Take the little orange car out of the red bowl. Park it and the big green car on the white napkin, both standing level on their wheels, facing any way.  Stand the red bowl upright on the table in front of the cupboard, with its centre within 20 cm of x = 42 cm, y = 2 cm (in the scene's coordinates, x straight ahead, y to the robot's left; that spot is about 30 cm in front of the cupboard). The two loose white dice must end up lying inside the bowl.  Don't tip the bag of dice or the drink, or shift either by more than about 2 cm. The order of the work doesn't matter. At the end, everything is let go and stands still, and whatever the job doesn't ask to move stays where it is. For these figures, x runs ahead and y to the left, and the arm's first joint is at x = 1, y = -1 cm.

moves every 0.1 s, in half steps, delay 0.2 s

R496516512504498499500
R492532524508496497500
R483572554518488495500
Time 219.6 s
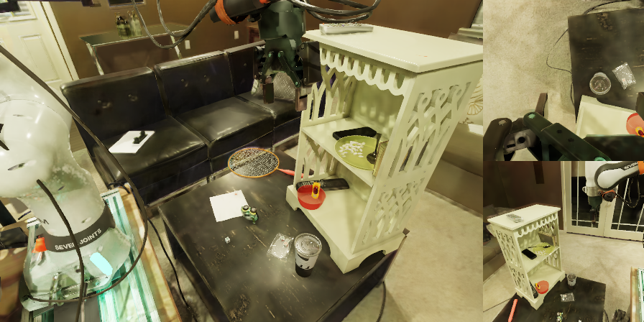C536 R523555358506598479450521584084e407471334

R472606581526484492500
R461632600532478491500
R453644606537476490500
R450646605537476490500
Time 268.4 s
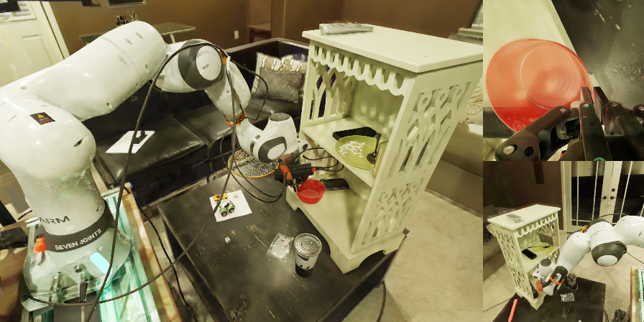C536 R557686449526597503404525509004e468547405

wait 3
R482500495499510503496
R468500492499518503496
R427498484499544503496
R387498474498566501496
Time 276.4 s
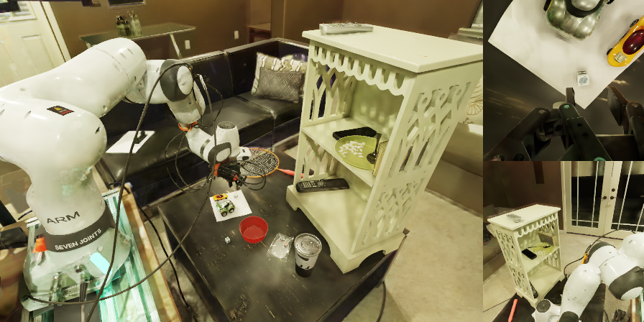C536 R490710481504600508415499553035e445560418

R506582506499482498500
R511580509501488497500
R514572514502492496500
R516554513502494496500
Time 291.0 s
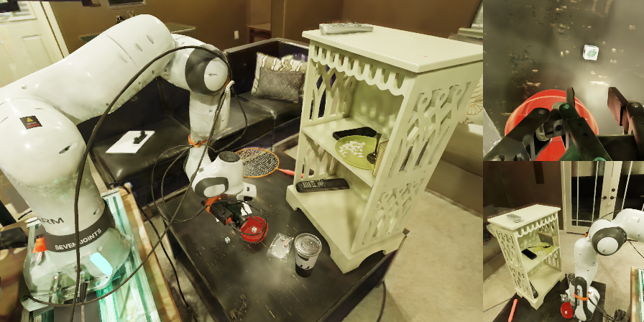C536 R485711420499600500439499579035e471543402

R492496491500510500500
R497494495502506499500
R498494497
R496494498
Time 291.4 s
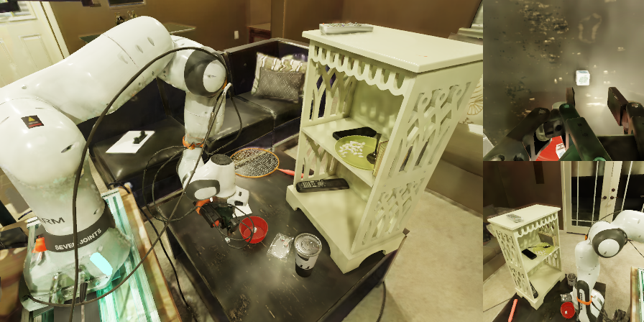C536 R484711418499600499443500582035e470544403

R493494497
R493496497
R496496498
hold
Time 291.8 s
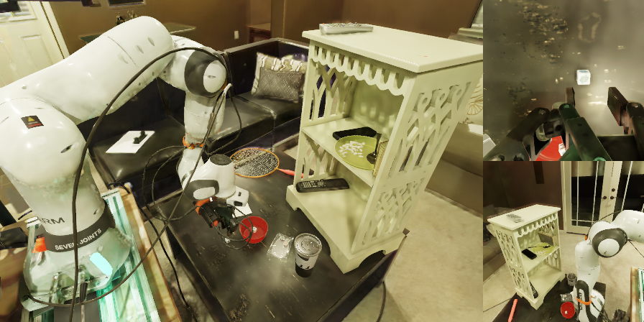C536 R483711418500600500445500583035e471544402

hold
hold
hold
hold
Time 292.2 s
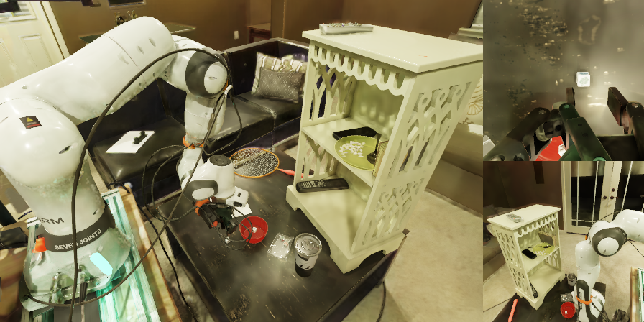C536 R483711418500600500444500583035e471543402

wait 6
R499526498498498501500
R499552498498496501500
R501572497497494499500
R502590499
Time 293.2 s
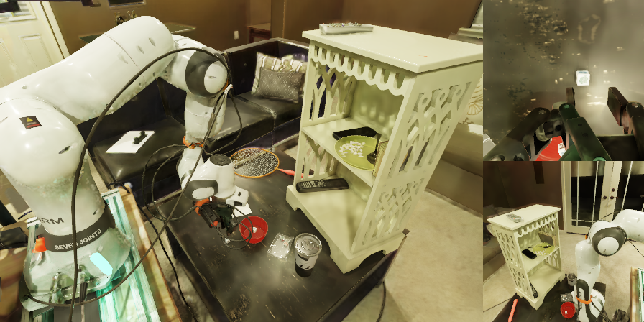C536 R483712418499600500443499582035e471545402

R506590501
R507582503
R511564505
R513550506
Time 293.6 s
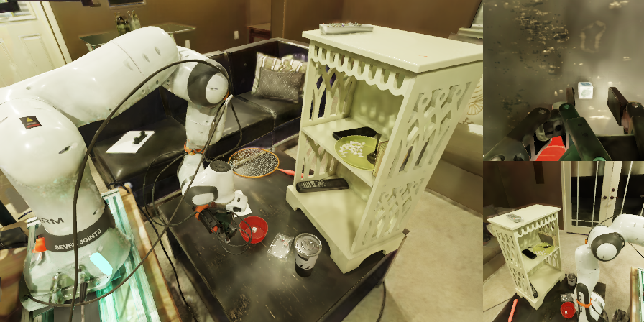C536 R482719417498600500443499582035e471551402

R513536506
R512528504
R509526503
R508524502
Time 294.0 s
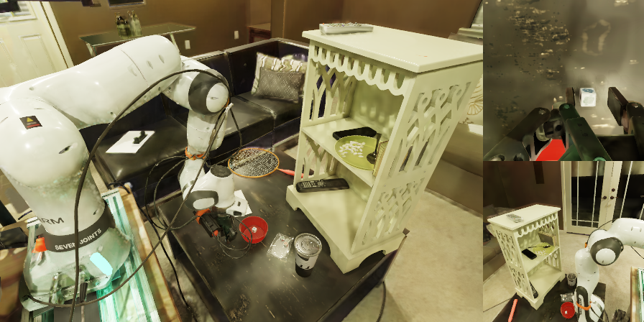C536 R482722417499600500443499582035e471555402

R508524502
R506522501
R503518501
R500512500
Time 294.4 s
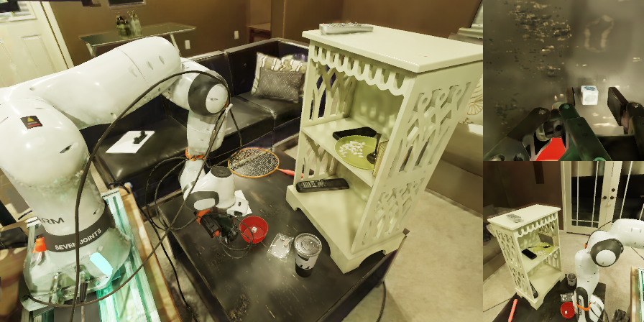C536 R483724417500600499441501581035e471556403

R498504501
hold
R498496501
R498494501
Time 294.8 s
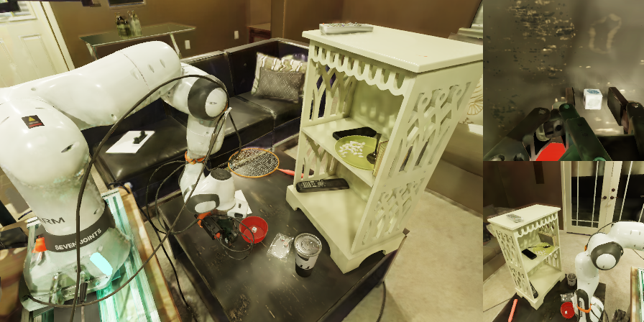C536 R483726418500600499441501581035e470558403

R499494498
R499494498
R499494498
R499494498
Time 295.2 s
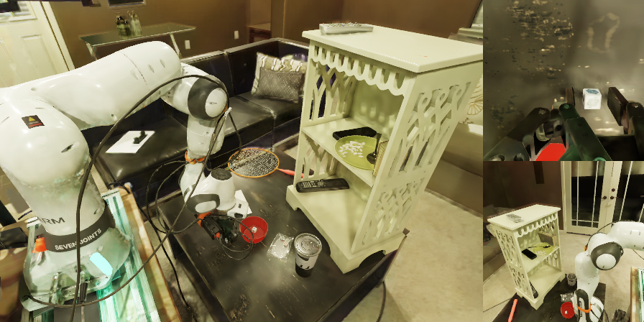C536 R483726418500600499441501581035e470558403

R499494498
R499494498
R499494498501500502465
R499494498501500502465
R498496497501500502468
R498496497501500502478
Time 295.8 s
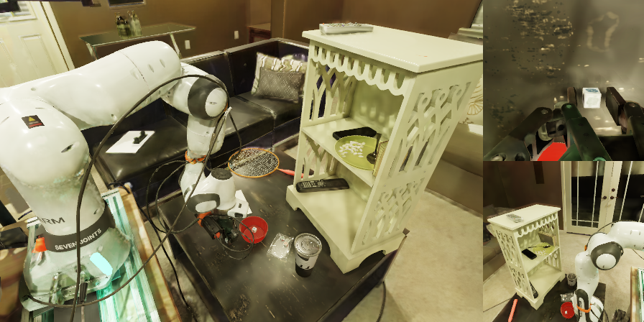C536 R484726418500600499441501581022e470558403

R498498497501500502484
R497498499500500500484
R497484502500500500484
R496470505
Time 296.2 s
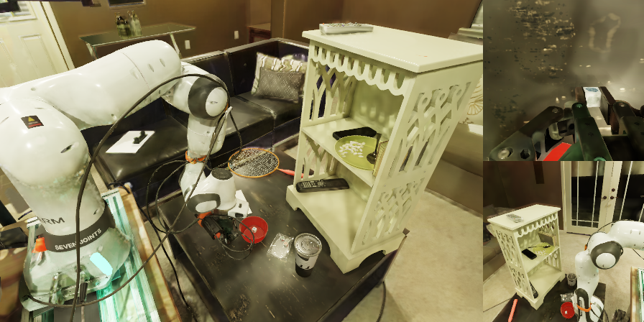C536 R484725417500600499441500581016e471557403

R496438505
R498410504
R497408502
R496414501
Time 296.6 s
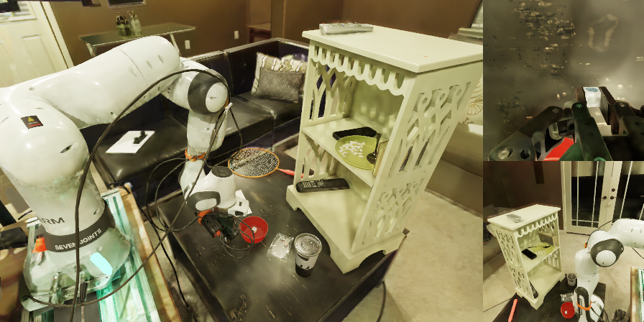C536 R484718417500600499441500581016e471551403

R493442500
R492468498
R493486500
R494498502
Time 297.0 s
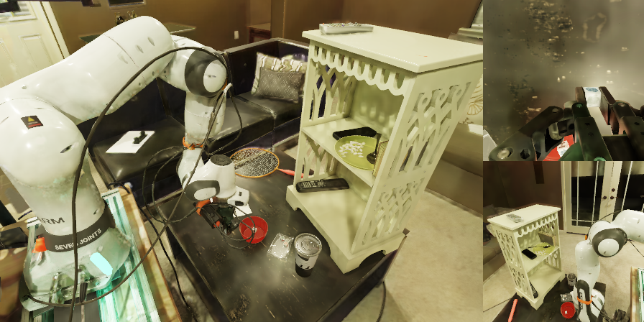C536 R484710417500600499440500580016e471543402

R495502503
R499502506
R501502504
R503502505
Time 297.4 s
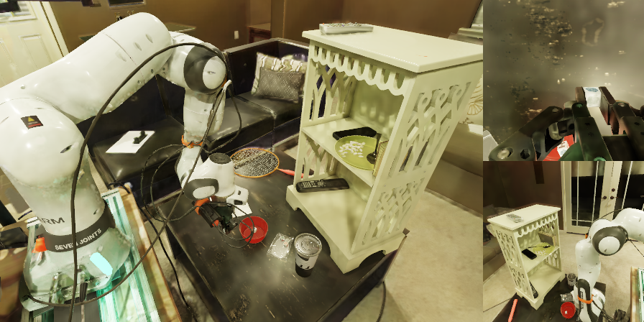C536 R483709417499600499441500581016e471541402

R505502504
R505502504
R505502504
R505502504
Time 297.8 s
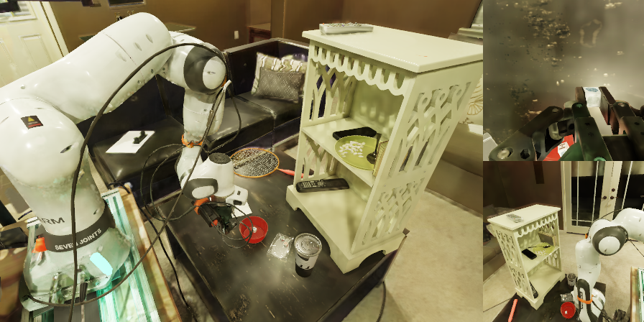C536 R483709417499600499442500582016e470541402

R504502502
hold
hold
hold
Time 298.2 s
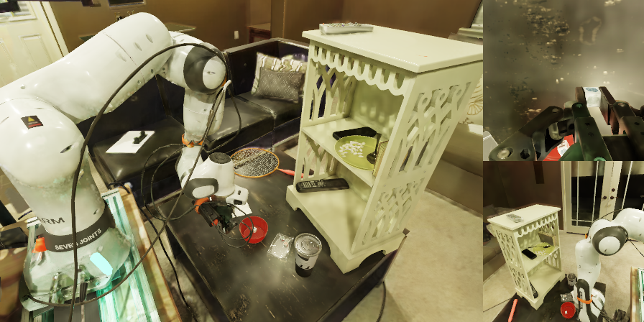C536 R483709418500600499442500581016e470541402

hold
R516494502
R532486505
R574470513
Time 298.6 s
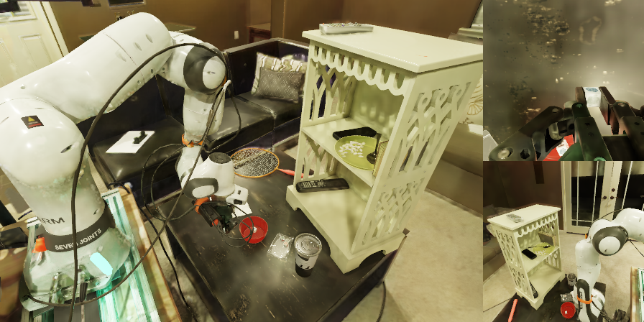C536 R484709418500600500441500581016e470541402

R609456519
R621470523
R618490525
R580532516
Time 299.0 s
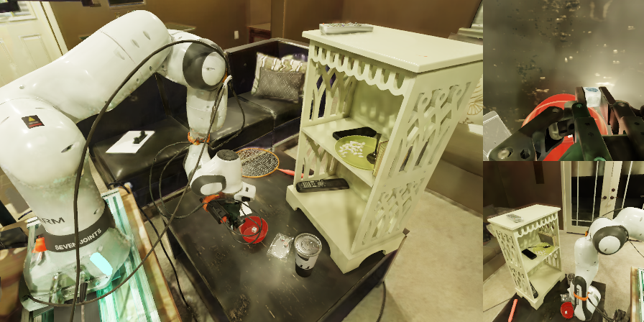C536 R496706420501600500442501581016e471540402

R545570506
R518600498
R504618492
R503604491
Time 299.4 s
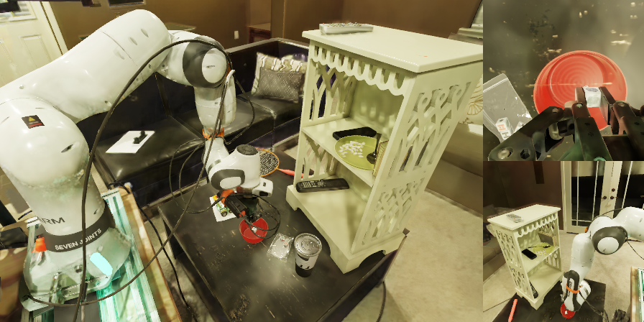C536 R506708424500600500442500582016e472543401

R507584493
R509552496
R512530497
R512516497
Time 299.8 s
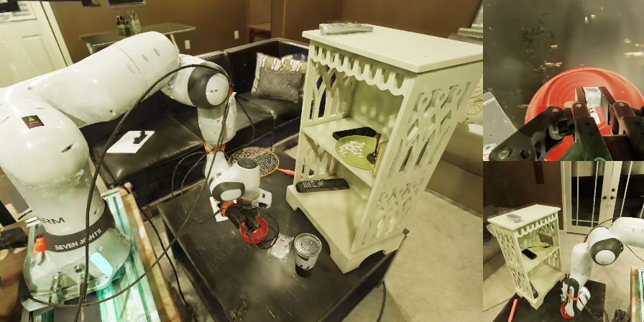C536 R505721423500600500442500581016e472554402

R511510495
R509510492
R505510489
R502510489
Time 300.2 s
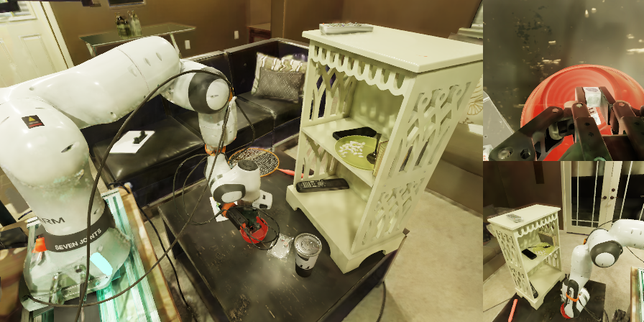C536 R506721424501600500441500581016e472556402

R502508492
R499506496
hold
hold
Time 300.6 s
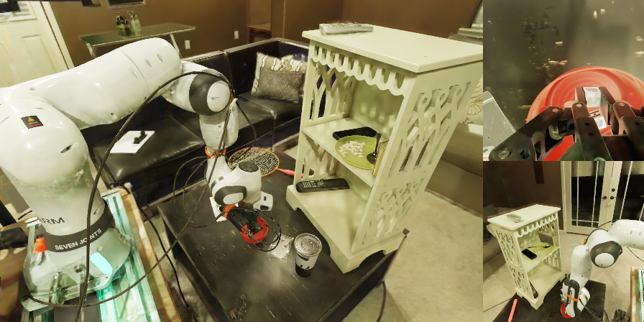C536 R507723422500600499441501580016e472556401

R498498504
R498498504
R497498502
R497498502
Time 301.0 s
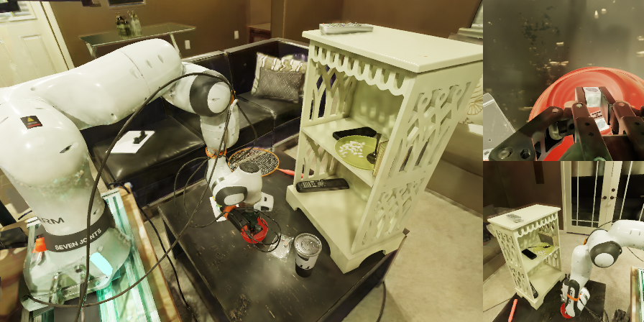C536 R506723423500600499441500581016e473557401

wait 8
R500498500500500500514
R499498498500500500511
R501480497500500500511
R501462497
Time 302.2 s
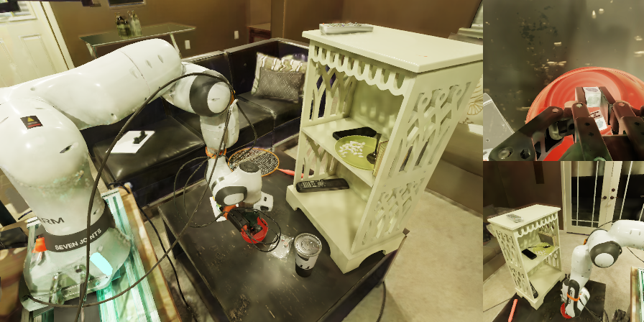C536 R506723423500600499441500581023e473556401

R501422497
R498386497
R496354493
R492334491
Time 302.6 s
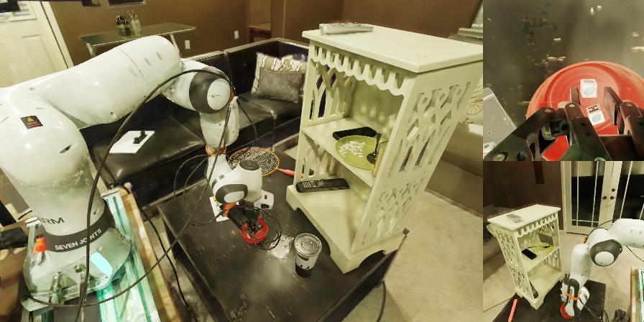C536 R507718424500600500441500581026e472551401

R487350484
R484374479
R483418475
R486452476
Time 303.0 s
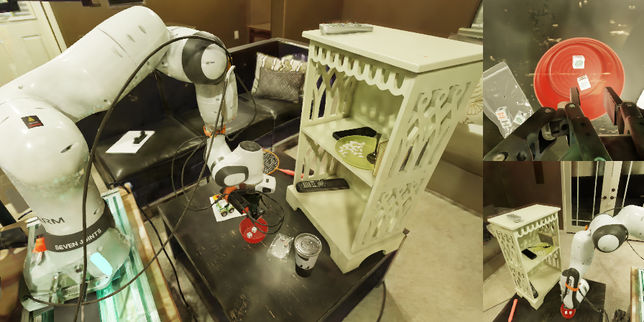C536 R508698426500600501441499581026e471536400

R490478478
R494490480
R497492485
R501490490
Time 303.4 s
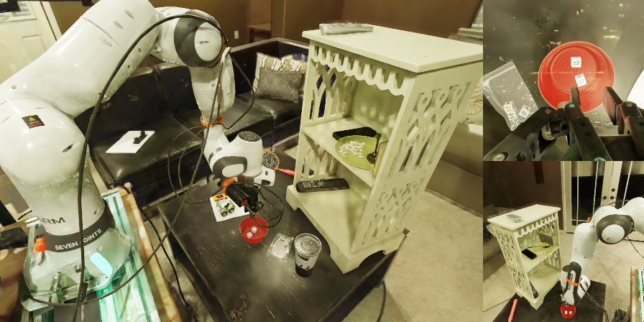C536 R506694424499600500441499581026e470528399

R501490494
R501490497
R500492500
R500496500
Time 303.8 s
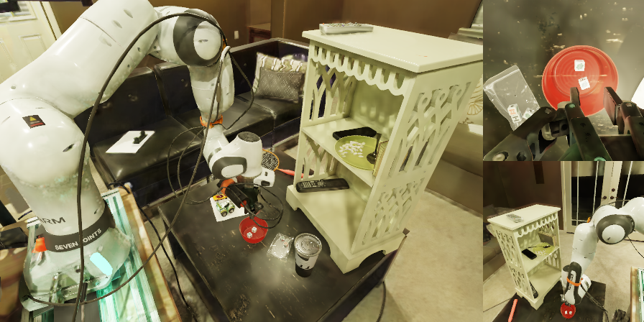C536 R507693423500600499441500581026e469528400

hold
hold
hold
hold
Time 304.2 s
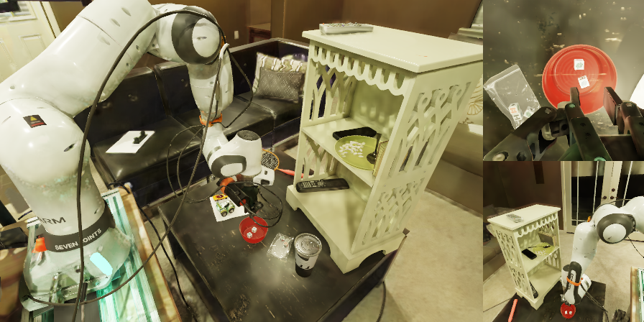C536 R506692422500600499442500581026e469527400

hold
hold
hold
hold
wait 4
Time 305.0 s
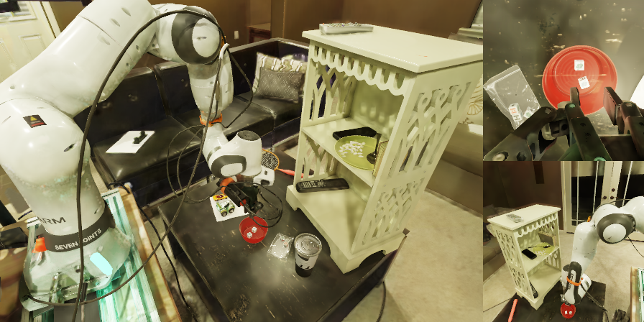C536 R506692422500600499441500581026e469527400

hold
hold
hold
hold
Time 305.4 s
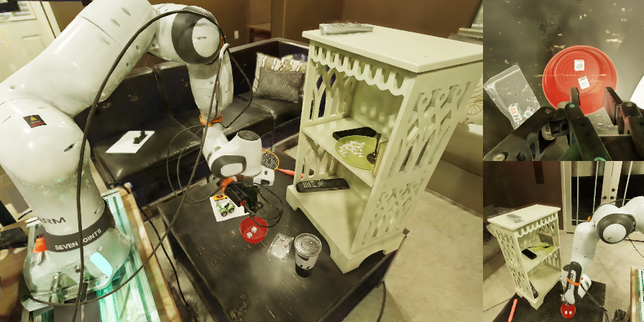C536 R506692422500600499441500581026e469527400

done
